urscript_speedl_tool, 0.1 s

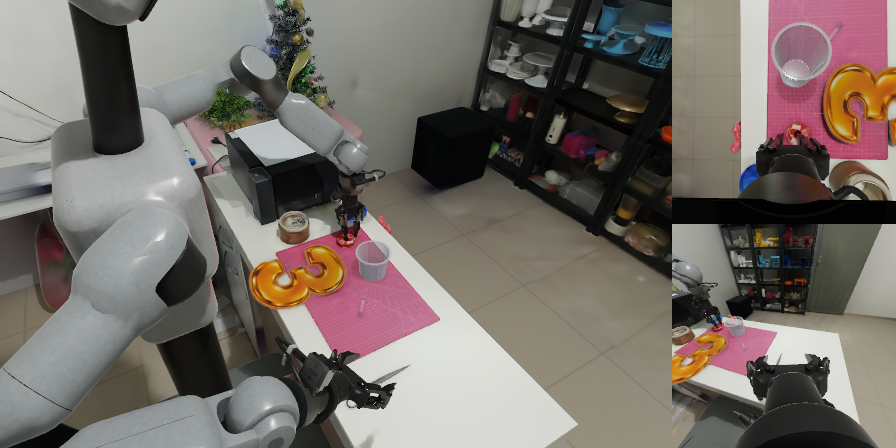R 75 738 448, 57 58 58, 72 -1 -69, 89. L 45 904 1028, 4 100 -8, -88 0 -47, 34. Camera 926, 0 64 77, 100 0 0

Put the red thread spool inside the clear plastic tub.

speedl(in_tool([0.000, 0.000, 0.000, 0.00, 0.00, 0.00]), a=5) # right
rq_move(0) # right
speedl(in_tool([-0.005, -0.002, 0.003, 0.02, -0.03, 0.00]), a=5) # left
rq_move(255) # left
